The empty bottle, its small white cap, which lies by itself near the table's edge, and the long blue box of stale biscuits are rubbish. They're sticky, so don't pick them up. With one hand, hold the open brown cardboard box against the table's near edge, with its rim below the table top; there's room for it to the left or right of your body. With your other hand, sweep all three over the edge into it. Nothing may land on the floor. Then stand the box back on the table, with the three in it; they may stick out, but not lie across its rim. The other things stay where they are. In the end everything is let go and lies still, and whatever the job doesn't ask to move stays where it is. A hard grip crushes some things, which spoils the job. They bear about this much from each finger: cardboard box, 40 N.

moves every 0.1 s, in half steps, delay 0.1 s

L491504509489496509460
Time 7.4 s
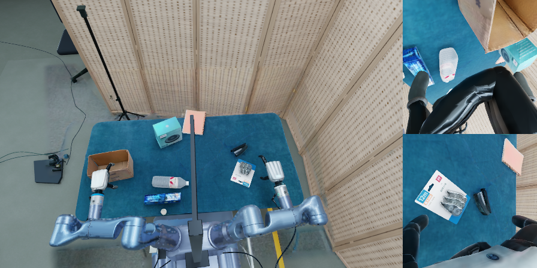C557 R579788386459575552490439579105e608730309 L380793375557569545483456588103e371725296

L481510517479494518460
L478508522476492520472
L478508522476492520490
L480508523475492518500
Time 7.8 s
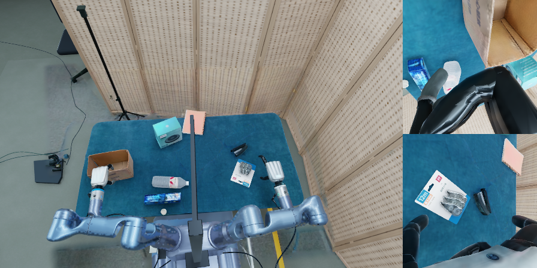C557 R579788386459575552490439579105e608730309 L376796378545581536484467593055e372718300

L478508522475492518500
L478508522477492518500
L478508524476492520500
L482508523479492516500
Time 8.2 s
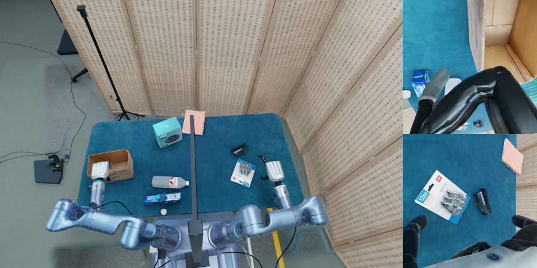C557 R579788386459575552490439579105e608730309 L371798382530593522482483597052e375710306

L488504519483492513500
L489504515485494511500
L495502510492496505500
L494504506492496505500
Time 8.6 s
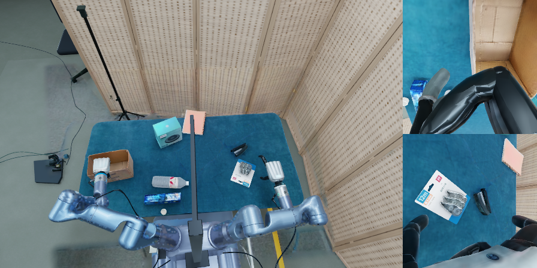C557 R579788386459575552490439579105e608730309 L369799385520597512479492598052e378705313

L492504505489496507500
L491504509489498507500
L491504511489496509500
L491504507491496507500
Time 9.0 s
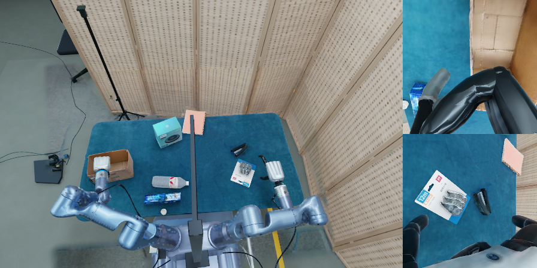C557 R579788386459575552490439579105e608730309 L367800386514599505477498597052e380704316

L500500506
hold
hold
hold
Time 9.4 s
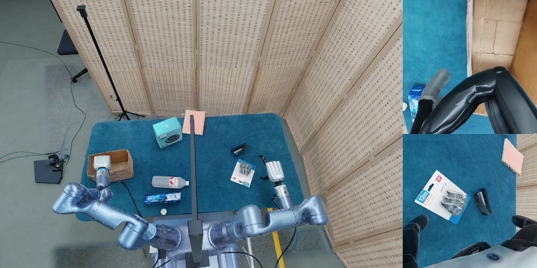C557 R579788386459575552490439579105e608730309 L366800387512599503476500597052e381704318

hold
L500518500
L500532500
L502536496
L500528498
L498522500
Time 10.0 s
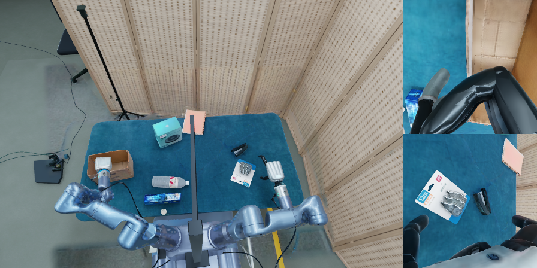C557 R579788386459575552490439579105e608730309 L366806387512599503476500597052e380708320

L498520498
L500518498
L500516498
L500516498
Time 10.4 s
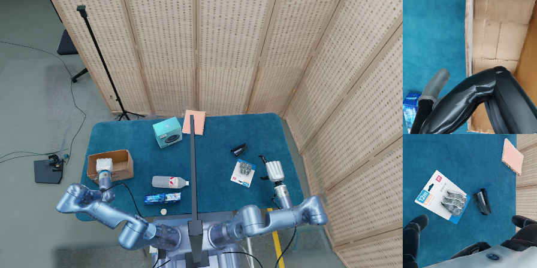C557 R579788386459575552490439579105e608730309 L366809388512599503476500597052e379712321

L498516498
L500510498
hold
hold
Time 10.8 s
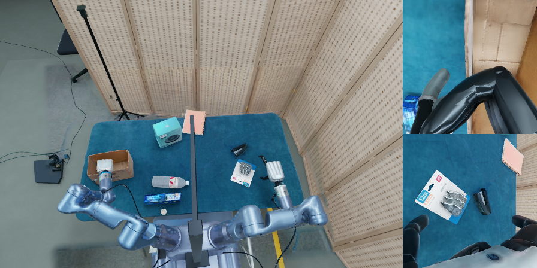C557 R579788386459575552490439579105e608730309 L366811387512599502476500597052e379714321

hold
hold
L500500500500500500460
L500500500500500500460
L500500500500500500481
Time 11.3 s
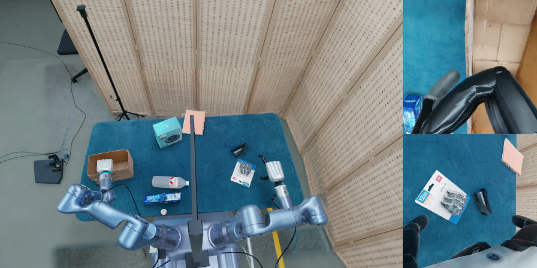C557 R579788386459575552490439579105e608730309 L366812387512599503476500597016e379714321

L500500500500500500495
hold
hold
L500460500504500500500
L500420500506500500500
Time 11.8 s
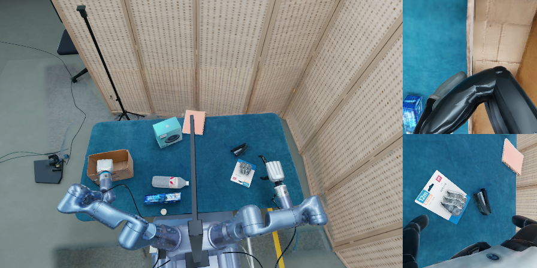C557 R579788386459575552490439579105e608730309 L367811387512599502476501597003e379713321

L494436506506500502500
L497474508
L504498502
L502496504
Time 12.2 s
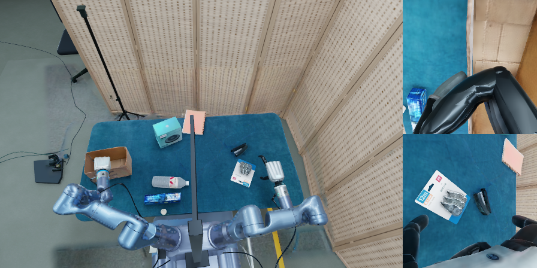C557 R579788386459575552490439579105e608730309 L366802387512599504476499597003e380706318

L500494504
L500494504
L500496504
L502498504
hold
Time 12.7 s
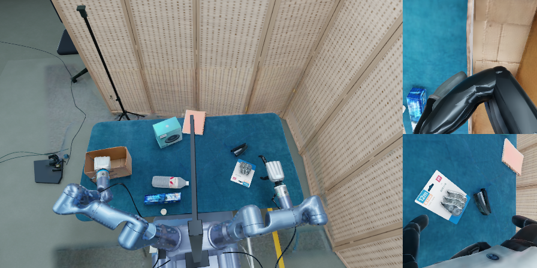C557 R579788386459575552490439579105e608730309 L366802387512599505476498597003e380705318

hold
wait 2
R482506497500496496500 L502500470500502500500
R464510493498492494500 L505500440500506500500
R452512492496490494500 L498502422498506502500
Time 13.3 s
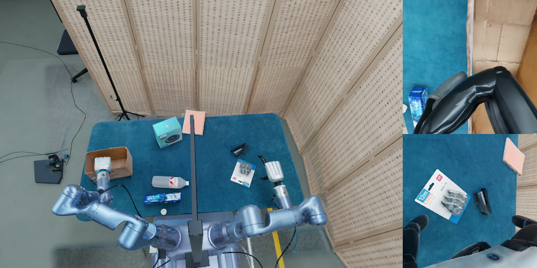C557 R578789386460576552487440579105e608730310 L368802384512599505478498598003e380705316

R472508496498494496500 L494500451
R470508496498492498500 L498498454500504502500
R462512493498492494500 L503498438500506500500
R452514492499490492500 L500504420498504500500
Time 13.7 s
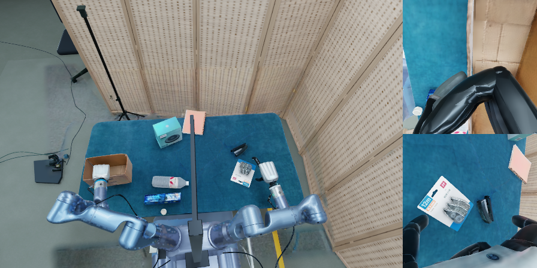C557 R571791385461578549481441579105e608730311 L368801373512599505482497598003e378704310

R470508496498494498500 L500500452
R470508496498494498500 L500500454500504502500
R462512493498492494500 L503498438500506502500
R453514490496488494500 L500504420496506500500
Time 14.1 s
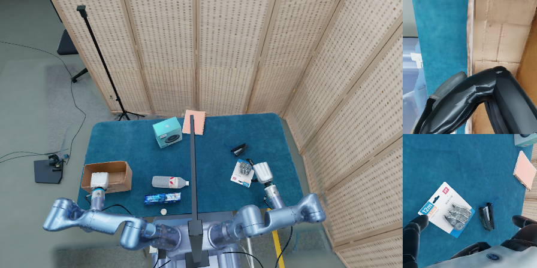C557 R564793384462580546474443578105e608731312 L369801361512599505485497599003e377704303

R472508494498492496500 L500500452
R472508496498494496500 L500500452500504502500
R462512495498492494500 L503498438500504502500
R452512492496490494500 L504504420498504500500
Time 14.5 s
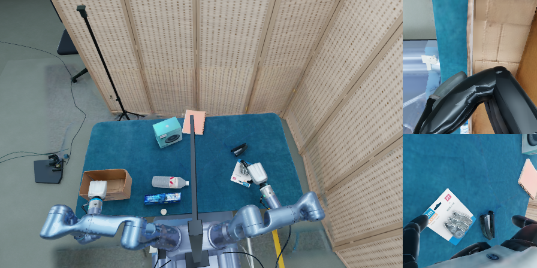C557 R557795383464582543467445577105e607732314 L369801350512599504489497599003e376703297

R470508494498494496500 L504502452
R470508494498494498500 L504502452498504500500
R462512493498492494500 L507500438
R452514492496490494500 L504504420498502500500
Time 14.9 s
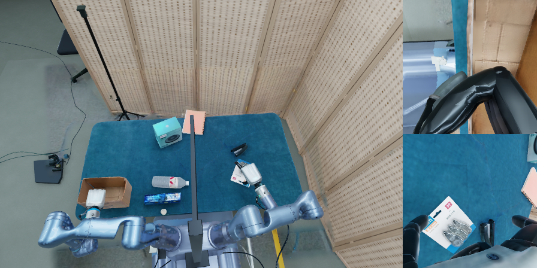C557 R550797382465584541461447575105e607733316 L370801339512599503492498600003e376704292

R470508494498492498500 L504502452
R462510493498492494500 L512502453
R446518492497488488500 L517502439
R429518486495484492500 L524506430
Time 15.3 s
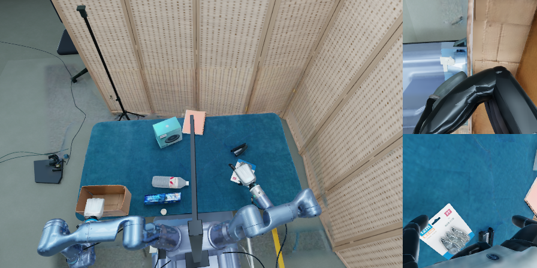C557 R543799380468587538453451573105e606734319 L371801328512599503493498600003e376705286

R433518489497484490500 L531502440
R437516489497486492500 L544500445
R443514490497488492500 L551502444
R454512492496490494500 L548502454
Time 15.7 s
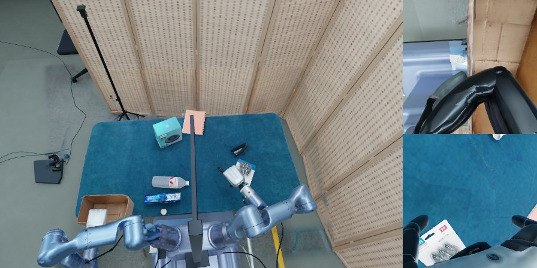C557 R530803378472590533442456569105e604737324 L378801316511599503493498600003e376709278

R456510493496492496500 L548502456
R456512493498492494500 L554500454
R453512490498490494500 L560502449
R470506496498494496500 L537502469
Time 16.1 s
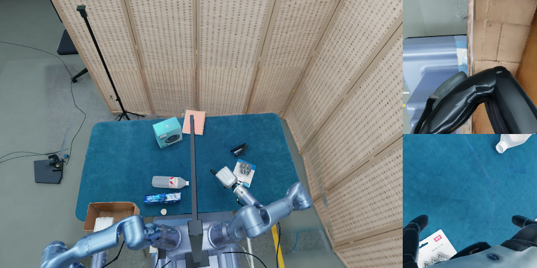C557 R521806377475592530435461565105e602739327 L388801306511599503493498600003e378713270

R468506496496492498500 L537502469
R458510493496490494500 L547502460
R455512490499490492500 L556504454
R445514490497488492500 L549508464
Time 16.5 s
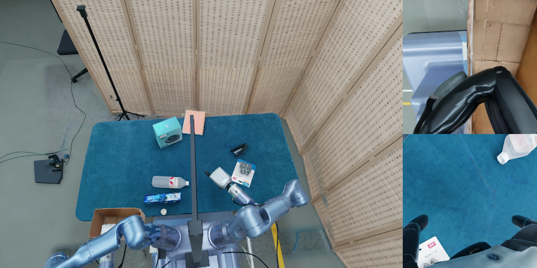C557 R514808376478593528430465562105e599741332 L396802299511599503493498600003e381717262

R437516489497486492500 L547512468
R429516486497484492500 L542522475
R429518486497486490500 L540528481
R429516486495486490500 L535538491
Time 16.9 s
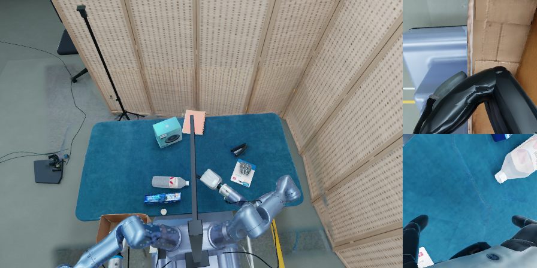C557 R502812374483595525421472555105e593745339 L404805293511599503493498600003e385723255

R429516484495484492500 L534544497
R439514487497486492500 L532556502
R447514490497488492500 L532564504
R452512492497490492500 L530564506
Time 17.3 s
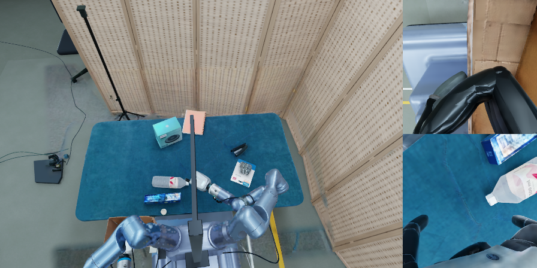C557 R489815371488597521415479548105e583748348 L411815293512599503493498600003e389733251

R454512492499490492500 L530564506
R454512492498490494500 L529566508
R454512492498490494500 L529566508
R472506496498494496500 L520540506
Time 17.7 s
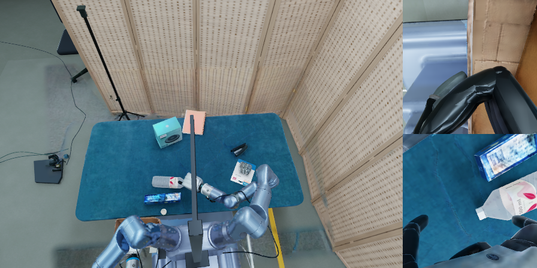C557 R480818370492598519410485542105e573748354 L416828294512599503493498600003e394745249

R472506494498494496500 L520540506
R464512493499492492500 L523556508
R453512490499490492500 L531568508
R470506494498494496500 L522540506
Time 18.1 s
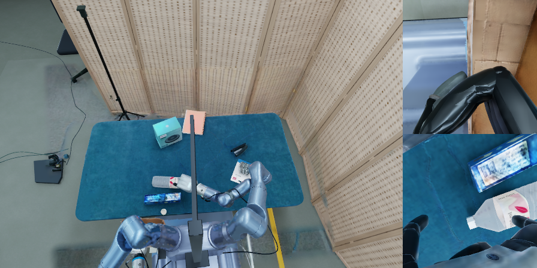C557 R474820369496598517408490537105e566747358 L420839296512599503493498600003e399754249

R470506494498494496500 L518536505
R464512495498492494500 L520544506
R460510493498490494500 L522544506
R472508496498494494500 L518530505
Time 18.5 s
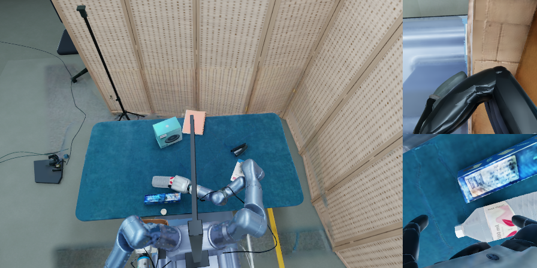C557 R467822368499599516406494533105e558746360 L424847297512599503493498600003e404761249

R476506496500494496500 L509518509
R476506494500494496500 L507510511
R478506494498496496500 L505506510
R480504496498496498500 L505504510
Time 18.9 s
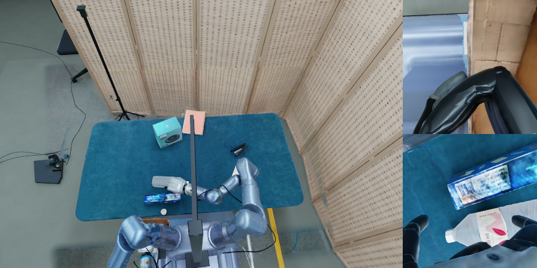C557 R462823367502599516404497529105e551744362 L425851299512599503492498600003e406764250

R484504497500496498500 L503504510
R484504497 L503504510
R484504497500496498500 L505504508
R486504497498496496500 L505504508
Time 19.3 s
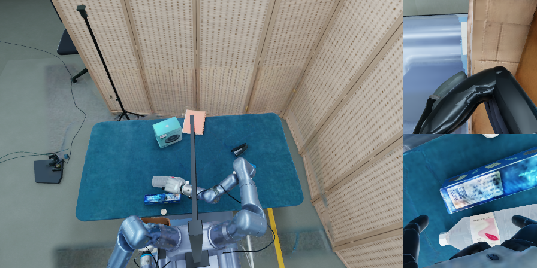C557 R459824366503599515404499527105e548744362 L425852300512599503492498600003e406765251

R492502497 L506504506
R496498500 L504502502
L504500500
hold
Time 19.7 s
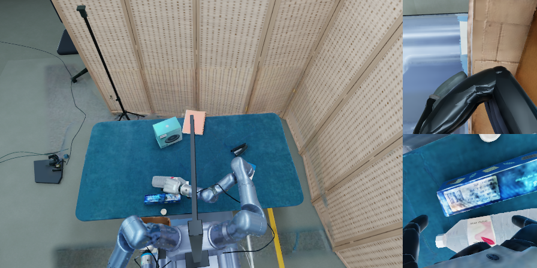C557 R458824366504599515403500525105e546743362 L426852301512599503492498600003e406765251

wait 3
R500530502
R500560502
R504548496
R500530494
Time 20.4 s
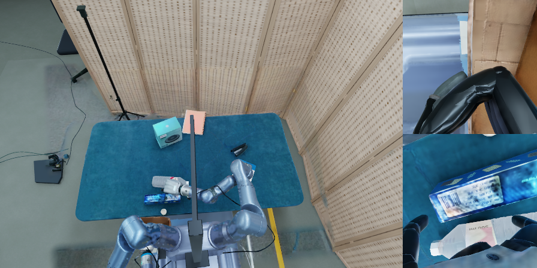C557 R458831367504599515403500526105e545748361 L426852301512599503492498600003e406765251

R496526496
R485522483
R474510474
R468504469498500502500
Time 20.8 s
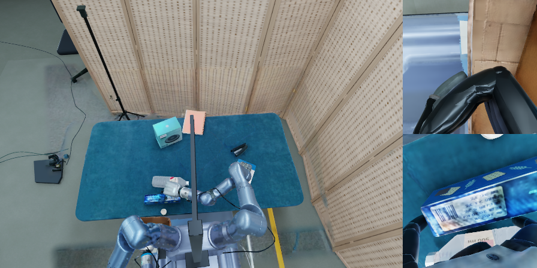C557 R456835365505599515403500526105e544752359 L426852301512599503492498600003e406765251

R474506474494500504500
R481506480494500502500
R485504483494500502500
R487504481494500502500
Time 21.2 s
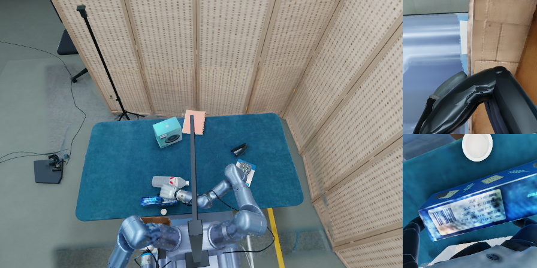C557 R451836361503599512403500526105e539754358 L426852301512599503492498600003e406765251

R489506483494500502500
R489506485492500501500
R489504485492500501500
R487504483494500502500
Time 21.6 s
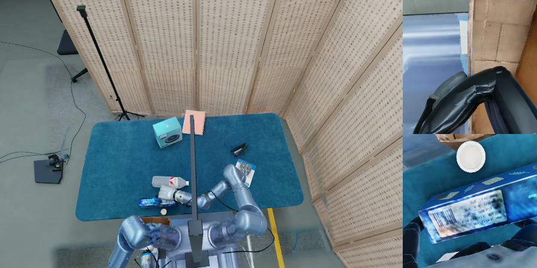C557 R449836359502600508404500527105e538754358 L426852301512599503492498600003e406765251

R491504485
R495504490
R498502494e492494501
R498502494e494494502
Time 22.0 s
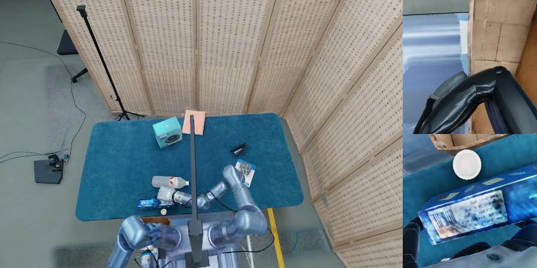C557 R448837357502600506404500527105e537755358 L426852301512599503492498600003e406765251

hold
hold
hold
hold
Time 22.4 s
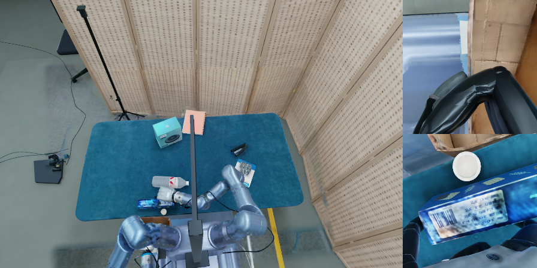C557 R448837357502600506404500527105e536755358 L426852301512599503492498600003e406765251

R487500481
R475500464498500500500
R471500456
R475500462
R481500466
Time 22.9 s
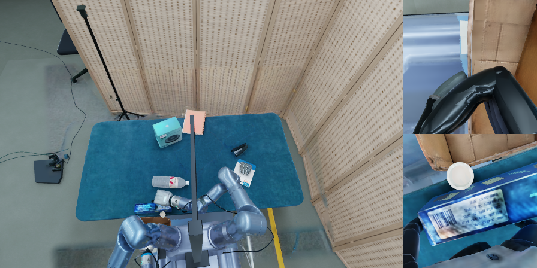C557 R444837351502600505404500527105e531756356 L426852301512599503492498600003e406765251

R483500465
R485500463e459498487
R485498459e457494487
R489498461
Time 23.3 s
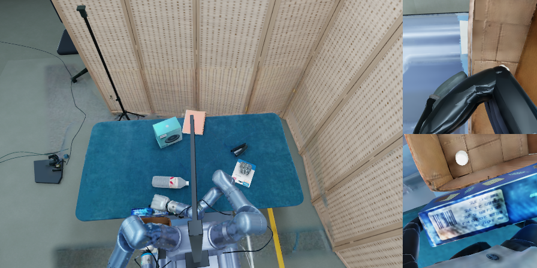C557 R440837344501600505404500527105e525757353 L426852301512599503492498600003e406765251

R491500459
R495492463
R500500500
R500500500500500500500
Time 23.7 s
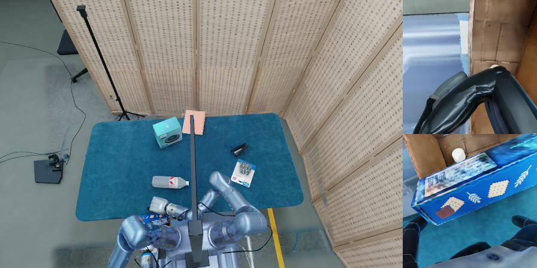C557 R440837342502600506404500528105e522757352 L426852301512599503492498600003e406765251

R498498496
R500498504
hold
hold
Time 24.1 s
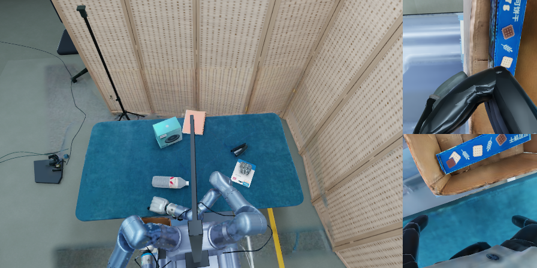C557 R440837342502600506404500527105e523757353 L426852301512599502493499600003e406765251

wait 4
R502464530
R503430560
R501426570
R504444556
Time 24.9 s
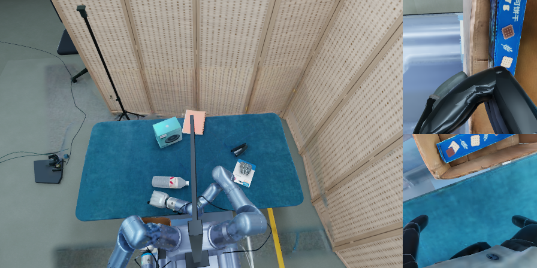C557 R440828350502600507404500528105e525750357 L426852301512599502493498600003e406765251

R504468546498500500500
R506480551496502502500
R509492561494502502500
R510496573494502502500e535476513
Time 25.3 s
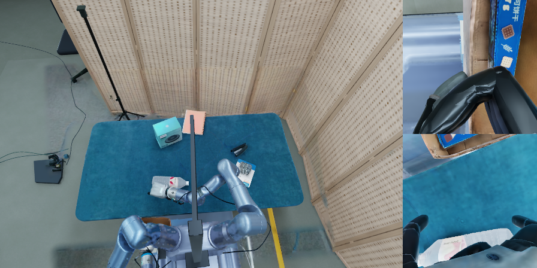C557 R441822360502600504404500528105e531741361 L426852301512599502492498600003e406765251

R512496575494502504500
R514498575494502502500
R512498575494504502500
R510494575494502502500
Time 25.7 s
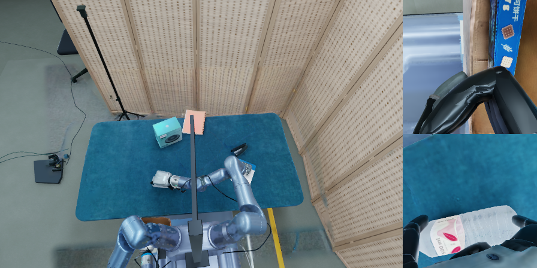C557 R443822374500600499404500529105e537739363 L426852301512599502492498600003e406765251

R508498547
R508500549496502502500
R508502553494502504500
R511502561496504502500
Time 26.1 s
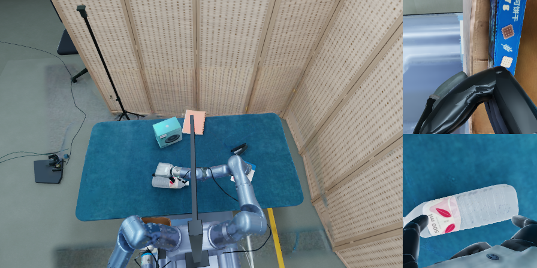C557 R444821386499600496405500530105e541740363 L426852301512599502492498600003e406765251

R507504541496502502500
R504506528
R506510525496500502500
R504508522
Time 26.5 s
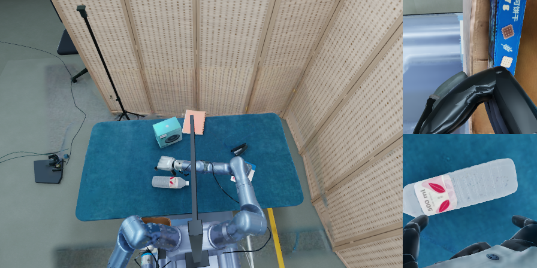C557 R446822394497600493405500531105e542743362 L426852301512599502492498600003e406765251

R505506518
R503506514498502500500
R503506514
R501504512496500500500
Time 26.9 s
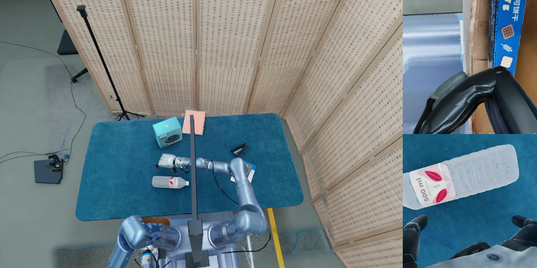C557 R447823398497600492405500532105e542746361 L426852301512599502492498600003e406765251

R501504512
R501504510
R500502504
hold
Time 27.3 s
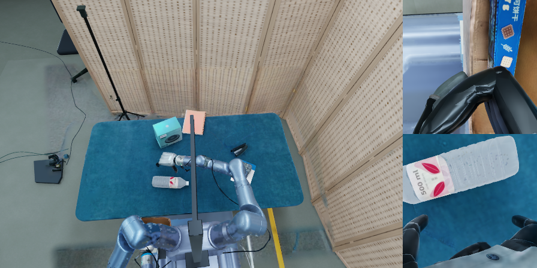C557 R447824401497600491405500532105e541747361 L426852301512599502492498600003e406765251

hold
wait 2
R500530500
R500560500
R502550494
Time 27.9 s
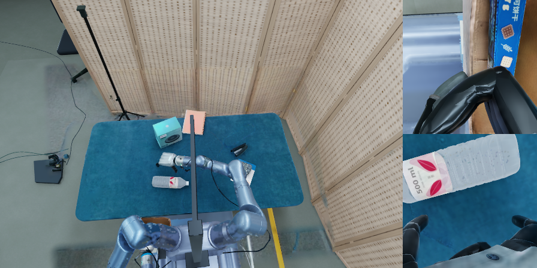C557 R447828401497600492405500532105e540750360 L426852301512599503492498600003e406765251

R500540494
R498544498
R504538476498506502500
R505516460498510502500
